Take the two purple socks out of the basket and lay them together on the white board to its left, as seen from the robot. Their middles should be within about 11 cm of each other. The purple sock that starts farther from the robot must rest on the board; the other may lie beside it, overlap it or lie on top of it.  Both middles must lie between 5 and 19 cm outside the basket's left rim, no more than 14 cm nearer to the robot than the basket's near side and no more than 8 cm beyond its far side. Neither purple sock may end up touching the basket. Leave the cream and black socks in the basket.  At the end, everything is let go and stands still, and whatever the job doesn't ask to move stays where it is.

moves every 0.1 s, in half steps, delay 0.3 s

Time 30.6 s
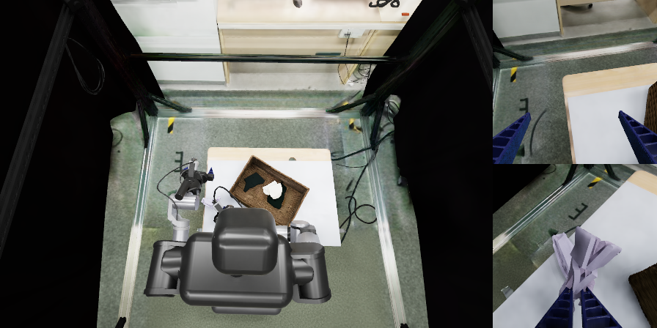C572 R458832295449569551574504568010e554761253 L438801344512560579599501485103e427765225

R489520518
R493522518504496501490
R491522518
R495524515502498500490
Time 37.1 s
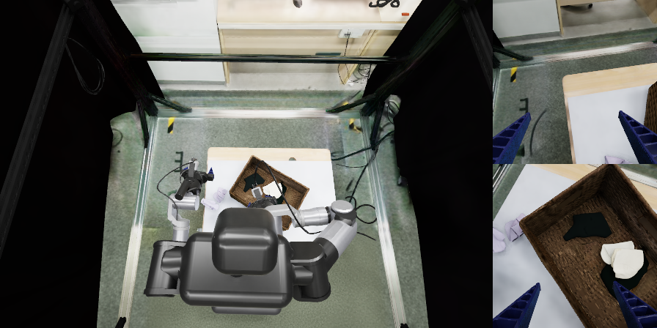C572 R512804300479584550592499540084e589734270 L438801344512560579599501485103e427765225

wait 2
L523556471483510505500e498500500
L569670392448536516500e490498500
L591744308421556523500e485498497
L552656362448536514500e491498498
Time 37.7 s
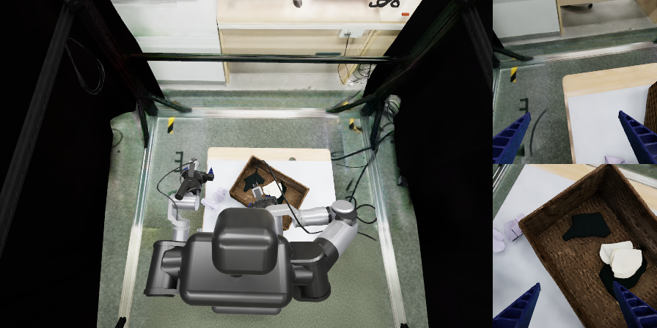C572 R513803301479584550592499539084e590734270 L439803343512561578599501484103e427765224

L521586407467522510500e494498499
L508540456485512507500e496500503
L506520477492506501500
hold
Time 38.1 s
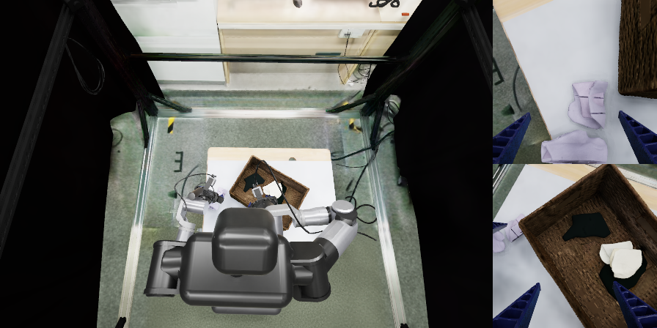C572 R513803301479584550592499539084e590734270 L451837317521587544590500457103e426764224

hold
hold
hold
L501528508
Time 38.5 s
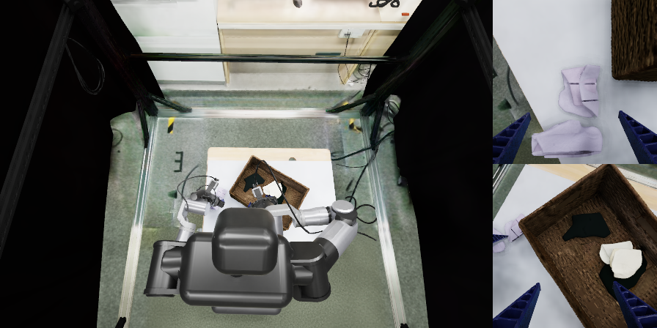C572 R513803301479584550592499539084e590734270 L452841312521590539588499453103e425764225

L505556515500500502500
L507562515
L508556513e479498540
L504544509e470494536
L501534504
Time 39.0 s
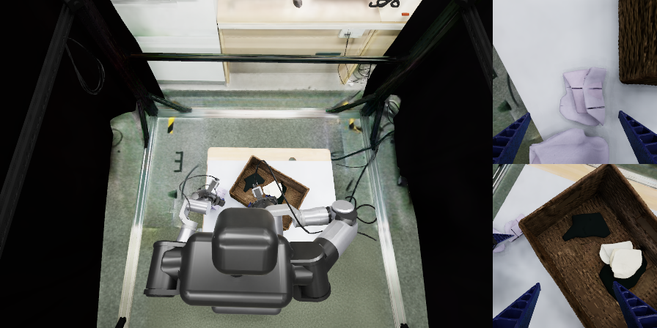C572 R513803301479584550592499539084e590734270 L452847315520590539588500453103e426764228

L497518507
L489508508
L478502514e469492522
L473502519e464490525
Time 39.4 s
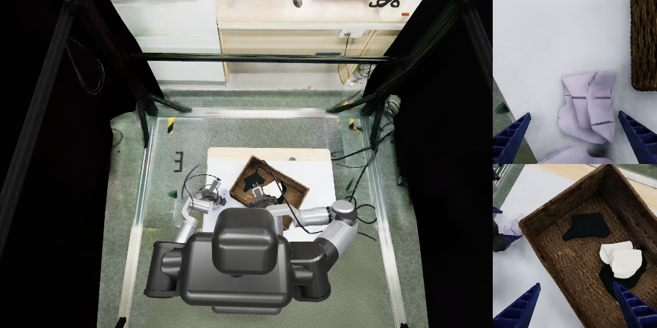C572 R513803301479584550592499539084e590734270 L453855317520590539588500453103e423764234

L471500522
L475500521
L477500519
L481498516
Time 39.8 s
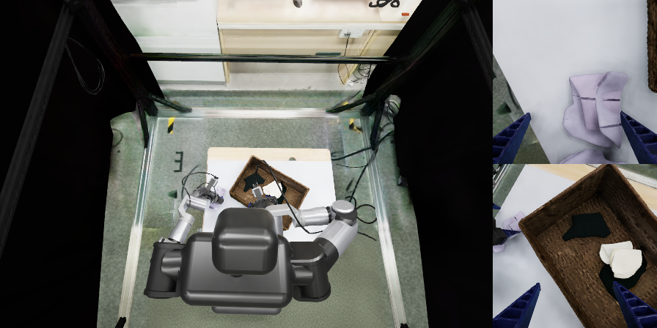C572 R513803301479584550592499539084e590734270 L449856320520590539588500453103e418763238

L493484505
L504470497
L506442491
L500420488
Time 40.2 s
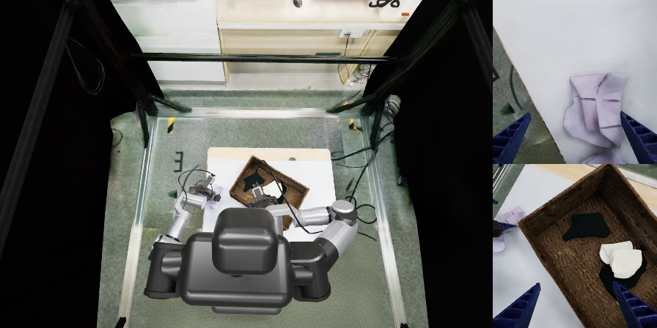C572 R513803301479584550592499539084e590734270 L444855323520590539588500453103e416762240

L491404494
L487398494
L481402495
L479410498
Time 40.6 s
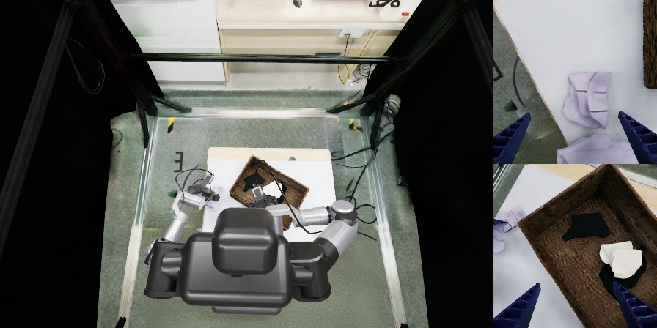C572 R513803301479584550592499539084e590734270 L444843321520590538588500453103e412760236

L486448499
L496482501
L501502496
hold
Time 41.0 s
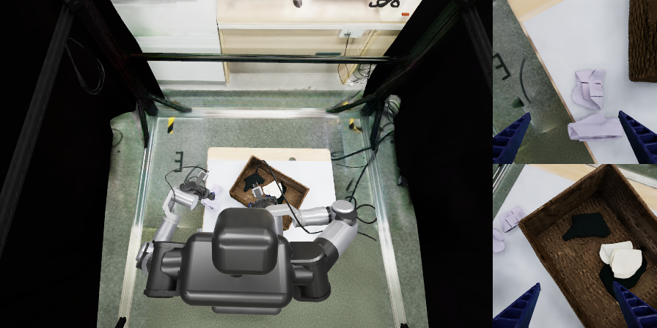C572 R513803301479584550592499539084e590734270 L440825320520590539588500453103e405758234

hold
hold
hold
hold
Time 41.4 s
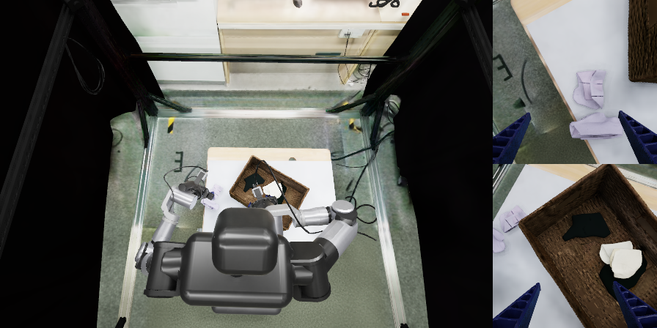C572 R513803301479584550592499539084e590734270 L440824320520590539588501453103e405757233

hold
hold
hold
hold
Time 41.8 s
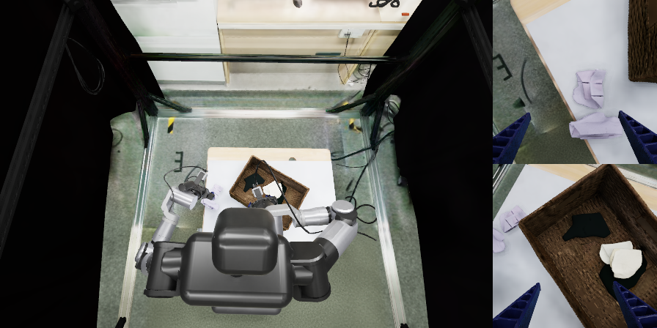C572 R513803301479584550592499539084e590734270 L440824320520590539588500453103e405757233

hold
hold
hold
hold
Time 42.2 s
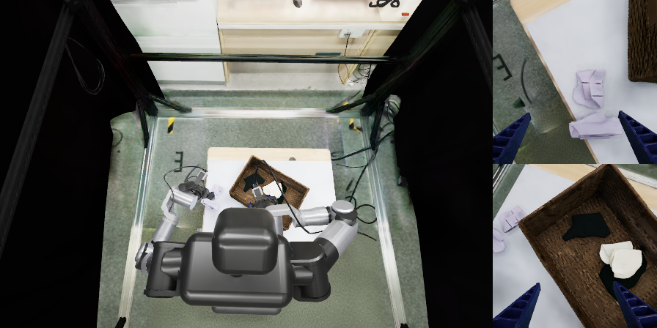C572 R513803301479584550592499539084e590734270 L440824320520590539588500453103e405757233

done
